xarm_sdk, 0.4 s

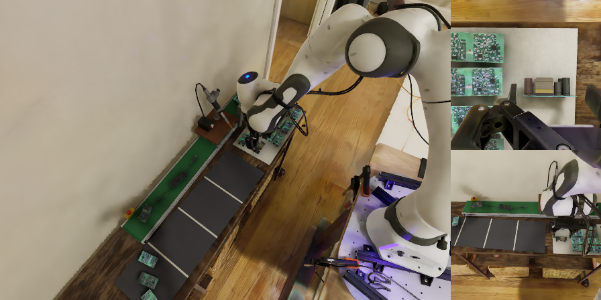R 500 -149 47, -26 1 -97, 4 100 0, 76. Camera 311 430 993, 27 -43 -86, -85 -53 0
arm.set_servo_cartesian([500.0, -148.5, 47.3, 179.9, -15.0, 177.5])
arm.set_gripper_position(733)

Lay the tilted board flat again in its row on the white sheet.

arm.set_servo_cartesian([506.4, -149.2, 24.8, 180.0, -14.5, 177.5])
